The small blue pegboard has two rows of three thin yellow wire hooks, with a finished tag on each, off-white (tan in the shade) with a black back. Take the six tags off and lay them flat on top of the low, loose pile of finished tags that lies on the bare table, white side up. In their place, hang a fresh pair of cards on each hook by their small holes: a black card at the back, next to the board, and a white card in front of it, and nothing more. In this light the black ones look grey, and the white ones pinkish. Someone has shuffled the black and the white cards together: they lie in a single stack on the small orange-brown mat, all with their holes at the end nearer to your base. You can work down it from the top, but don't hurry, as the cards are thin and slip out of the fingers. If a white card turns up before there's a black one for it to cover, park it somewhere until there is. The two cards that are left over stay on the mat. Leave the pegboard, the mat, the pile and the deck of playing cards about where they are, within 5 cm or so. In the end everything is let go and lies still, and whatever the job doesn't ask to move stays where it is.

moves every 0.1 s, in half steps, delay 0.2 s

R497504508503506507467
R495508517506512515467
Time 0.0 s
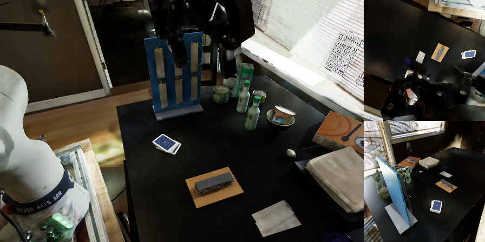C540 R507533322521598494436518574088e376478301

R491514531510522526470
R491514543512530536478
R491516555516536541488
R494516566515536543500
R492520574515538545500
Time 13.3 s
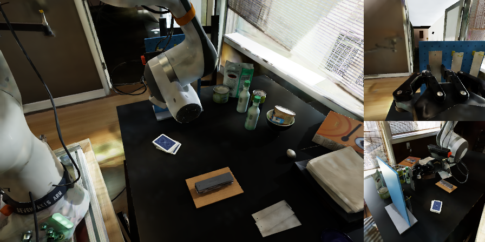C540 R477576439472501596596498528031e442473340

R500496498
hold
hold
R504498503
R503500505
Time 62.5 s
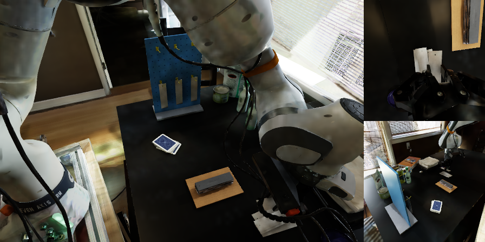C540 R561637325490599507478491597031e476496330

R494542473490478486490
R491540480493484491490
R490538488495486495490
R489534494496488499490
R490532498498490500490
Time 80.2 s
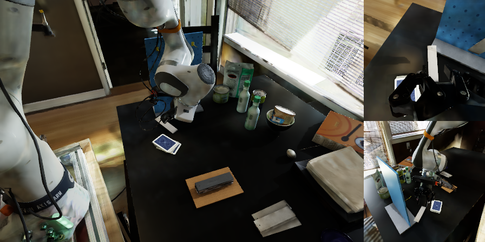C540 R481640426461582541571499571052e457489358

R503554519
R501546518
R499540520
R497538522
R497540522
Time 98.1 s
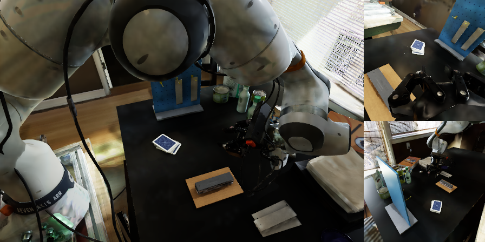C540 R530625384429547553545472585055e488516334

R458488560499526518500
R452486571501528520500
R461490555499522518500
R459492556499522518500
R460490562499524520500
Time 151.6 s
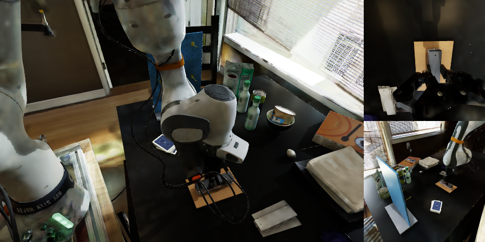C540 R519645349500600500469500595031e460483340

R485448516506510515490
R479444529512518524490
R480440539515524531490
R480440551519528535490
R480440562522530538490
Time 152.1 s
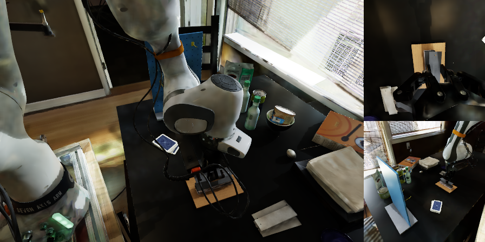C540 R516637351492600503475495597031e455479338

R478440573522532538490
R475442581522532538490
R474442589522532540490
R471440593524532540490
R471438597524534540490
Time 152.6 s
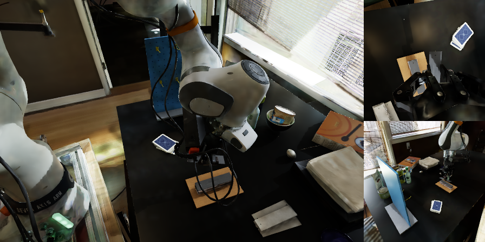C540 R510626362471594518496480598031e451476335

R470438599524534538490
R470436603522534538490
R469436604522532538490
R470438601522532538490
R472442597521530536490
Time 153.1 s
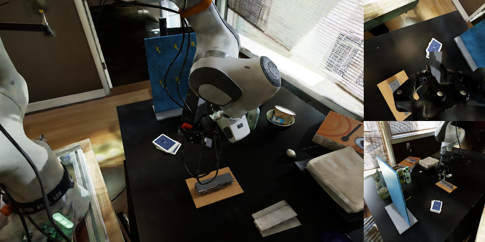C540 R502615378455581537522470593031e450476334

R482452578518524529490
R484454576516524529490
R481450580518526529490
R484456572516524527490
R484454576516524527490
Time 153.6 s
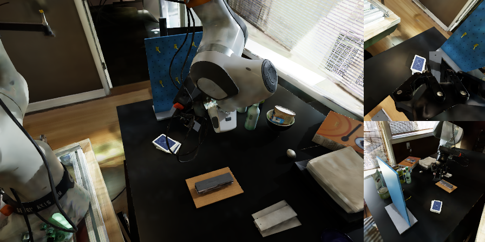C540 R496606393447567553543467584031e449475334

R479450580518526529490
R483456570516524527490
R479456572516524527490
R476454575517526531490
R480460564514524527490
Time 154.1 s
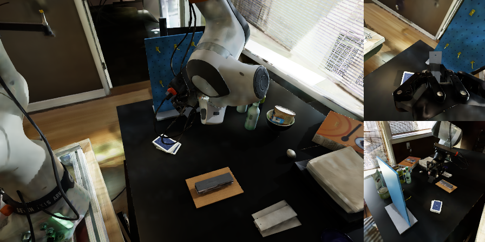C540 R491598406445552565559468575031e449475335

R477458567516526529490
R476454573517528531490
R482460560514524525490
R480460564516524529490
R479454570517528531490
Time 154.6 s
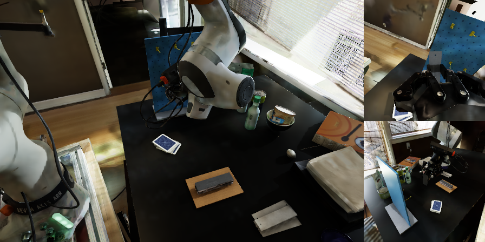C540 R486591418447536577573474563030e449475336

R485464554514524525490
R484466552512524526490
R486466552514524528490
R488468549512522526490
R489472545512522524490
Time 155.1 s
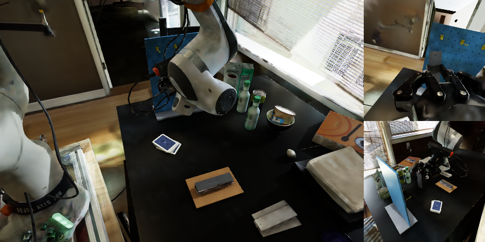C540 R481585428454521586585482550030e448475337

R493476541512522524490
R496478538511520522490
R497482532509518520490
R500486524508514515490
R502488525506512513490
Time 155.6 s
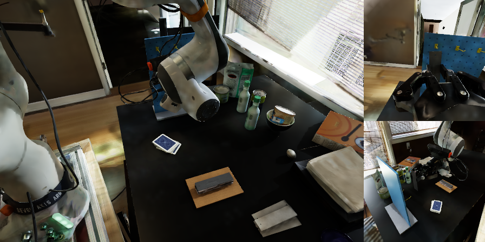C540 R478581434461509592591491539030e447475338

R504488525506512513490
R504488527506514515490
R502488529508514515490
R502492525506512513490
R503494519505508509490
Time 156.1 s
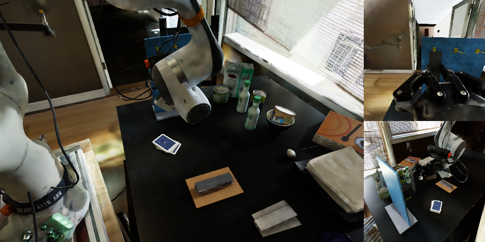C540 R477579437466503594594496534030e447475338

R508496513503506507490
R510496512503506505490
R510498512503506505490
R510498512501506504490
R507500509
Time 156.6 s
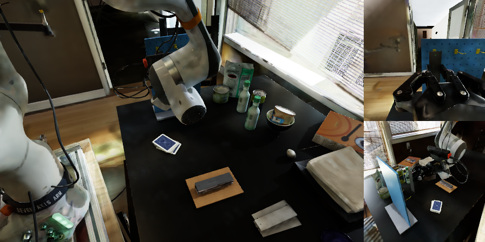C540 R477578438468501595595498532030e447475339

R505502507
R503504505
R504504503
R502504502
hold
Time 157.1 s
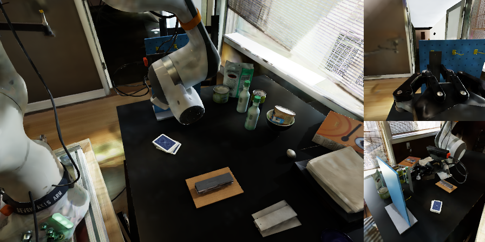C540 R477578440470500596596500530030e447475339

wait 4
R501500504
R501500506
R499502506
R499504506
R499504506
R499504506
R499504506
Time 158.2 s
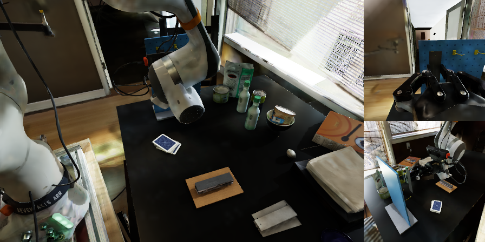C540 R477578441470499595595500530030e447475339

R499504506
R499504506
R499504508
R499506508
R499506508
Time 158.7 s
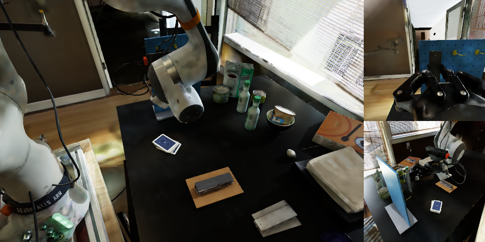C540 R477578441470499596596500530030e447475340

R499508508
R499508508
R499508508
R499508506
R499506504
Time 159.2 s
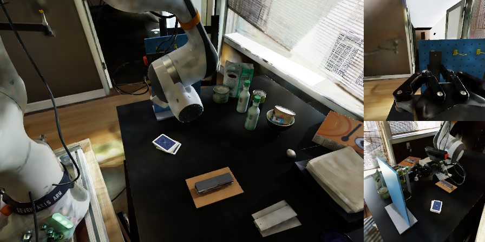C540 R477578443470499596596500530030e447476340

R499506504
R500504502
R500504502
hold
hold
hold
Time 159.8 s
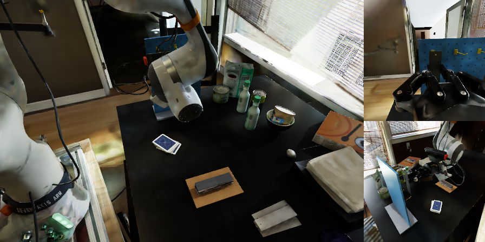C540 R476579443470500596596501530030e448476341

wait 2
R506502503500502498490
R509504509500504498490
R506504515
R501504518
R501504522
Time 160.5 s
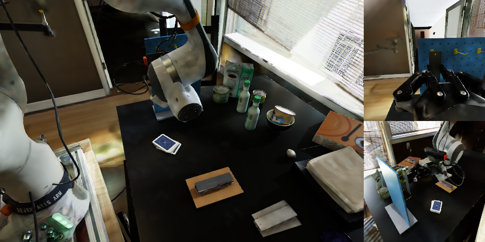C540 R477579444471500596596500529030e448476341

R500504524
R498502526
R496502526
R494502523
R493500521500498500490
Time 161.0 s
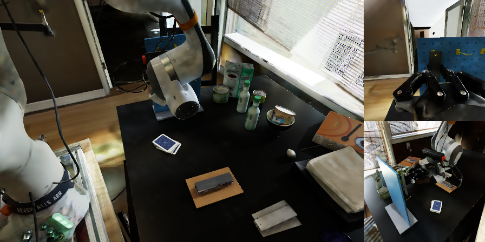C540 R476580448472500596596500528030e448476342

R493500517
R492500515
R494500509
R497500506
hold
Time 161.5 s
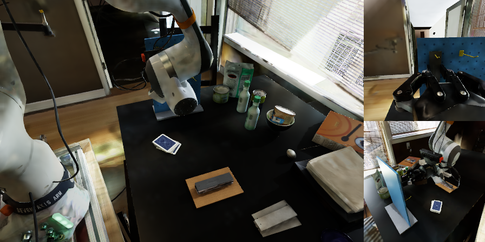C540 R474579451471500596596500529030e448477343

hold
R500500502500498500514
R500500500500498500511
R500502500500498500511
R498502500500498500506
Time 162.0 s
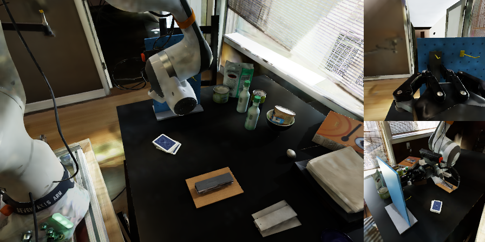C540 R474579451471500596596500529033e448477344

hold
hold
hold
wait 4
R502500488500500500520
R505498479500500500520
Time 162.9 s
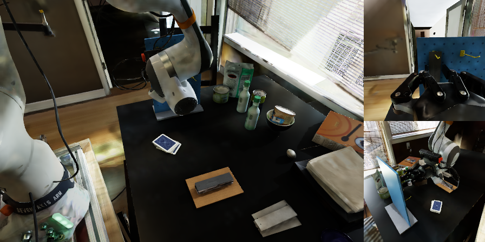C540 R474580452471500596596500529042e448477344

R510498461502500500518
R512496447502500502509
R515498431499494496500
R518500422496490489500
R522502414491482478500
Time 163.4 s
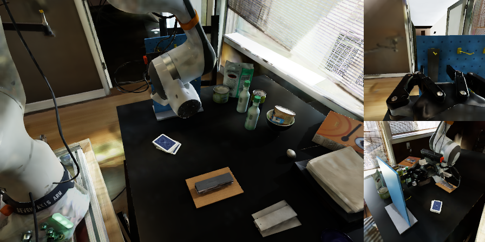C540 R476581447470502595595499530062e449477343

R524504413488478472500
R528506413487474466500
R530512416486472463500
R532520416484472461500
R534526416482472461500
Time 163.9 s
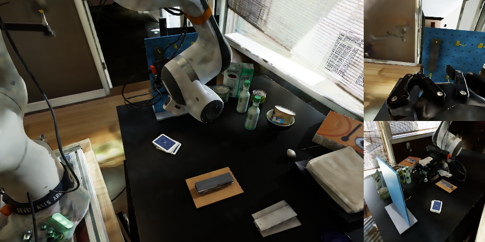C540 R481585432458514590589488544062e450476339

R524520439488480472500
R526520439488482472500
R524526435489480470500
R521522443490482474500
R526524437490482474500
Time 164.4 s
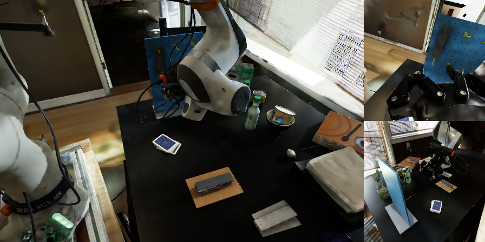C540 R486591418449533579577477559062e450476336

R529528432488480472500
R524526441490482474500
R526528437490480474500
R529532434488478472500
R526528441492482474500
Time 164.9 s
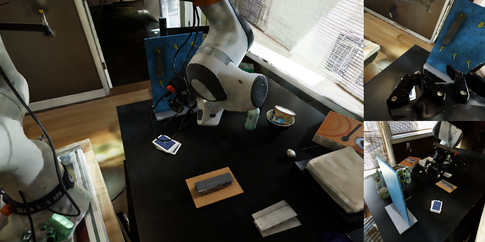C540 R491597406446548569564471571062e450476335

R528532438490480474500
R529536432490478472500
R524532441492480476500
R526534439490480474500
R529540434488478472500
